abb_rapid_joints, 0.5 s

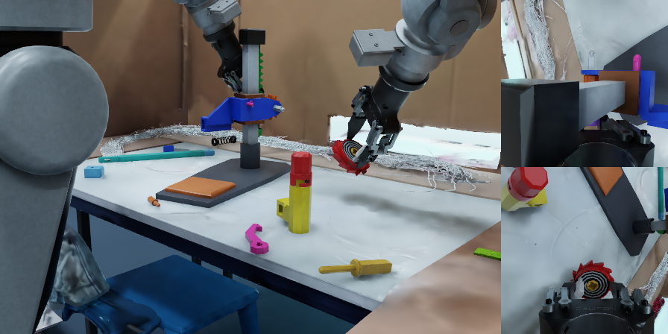R joints 34 27 -108 93 -22 21 0, 464 -228 93, 32 57 -76, 40 64 66, 56. L joints -51 -74 121 -97 -60 23 -5, 566 78 133, 50 -15 -86, -82 24 -52, 20. Camera -270 -672 272, 71 66 -24, 68 -73 1
T_ROB_R: MoveAbsJ [34.4,27.4,-108.4,92.9,-22.5,21.0,0.3], vmax, fine, tool0;
T_ROB_R: g_MoveTo 55.6;
T_ROB_L: MoveAbsJ [-51.3,-74.3,120.9,-97.4,-59.7,22.5,-5.2], vmax, fine, tool0;
T_ROB_L: g_MoveTo 20.0;

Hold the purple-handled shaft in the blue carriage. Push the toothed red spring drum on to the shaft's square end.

T_ROB_R: MoveAbsJ [12.1,38.3,-94.7,81.0,-8.4,28.0,29.1], vmax, fine, tool0;
T_ROB_R: g_MoveTo 15.0;
T_ROB_L: g_MoveTo 0.0;
